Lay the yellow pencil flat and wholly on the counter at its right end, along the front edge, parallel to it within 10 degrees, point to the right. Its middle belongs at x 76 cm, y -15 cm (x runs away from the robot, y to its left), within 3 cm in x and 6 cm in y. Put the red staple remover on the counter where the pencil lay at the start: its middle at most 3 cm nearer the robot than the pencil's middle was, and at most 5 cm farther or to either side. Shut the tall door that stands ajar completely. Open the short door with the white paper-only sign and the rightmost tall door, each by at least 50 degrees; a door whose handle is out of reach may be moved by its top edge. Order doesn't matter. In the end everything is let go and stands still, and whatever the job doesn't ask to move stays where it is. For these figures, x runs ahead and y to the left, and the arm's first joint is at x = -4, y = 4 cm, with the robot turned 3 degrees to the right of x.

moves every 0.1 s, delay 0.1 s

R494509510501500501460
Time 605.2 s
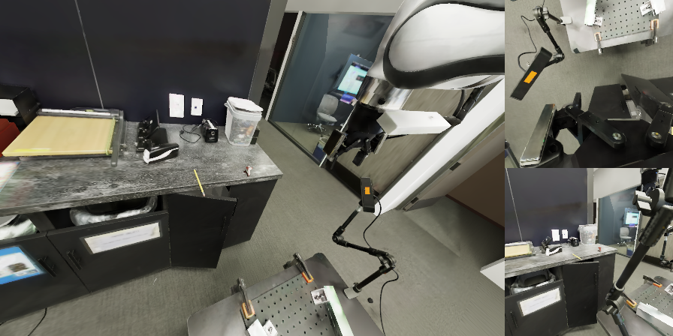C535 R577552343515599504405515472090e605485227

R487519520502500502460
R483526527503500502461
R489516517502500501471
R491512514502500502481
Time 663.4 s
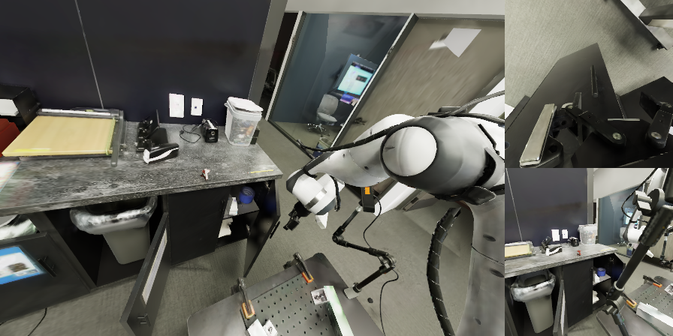C535 R587665379482598509456500410090e584512303

done
